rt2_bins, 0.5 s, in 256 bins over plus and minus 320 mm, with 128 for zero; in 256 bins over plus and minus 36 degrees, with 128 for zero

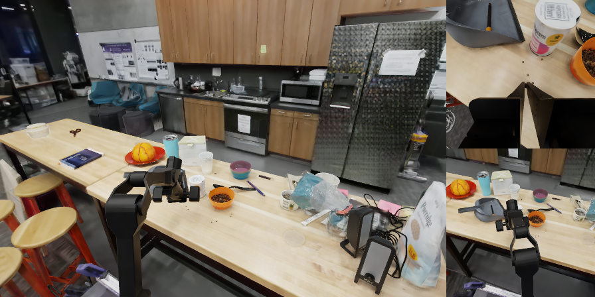R 440 197 66, 50 25 -83, 44 -90 0, 2. Camera -137 -335 660, 80 43 -42, 46 -89 -3

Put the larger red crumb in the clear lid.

0 136 74 127 128 128 69 255
